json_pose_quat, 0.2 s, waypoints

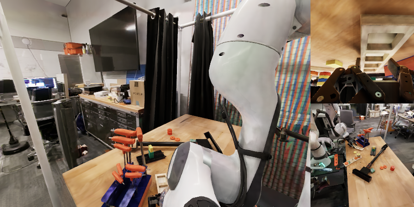R 382 168 20, 55 -43 -71, 62 79 0, 53. Camera 140 457 474, 68 -69 -24, -71 -70 -2
{"arm": {"position": [0.382, 0.168, 0.020], "rotation": [0.359, 0.302, 0.874, -0.124], "gripper": 0.053}}

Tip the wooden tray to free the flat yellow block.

{"arm": {"position": [0.381, 0.167, 0.021], "gripper": 0.066}}
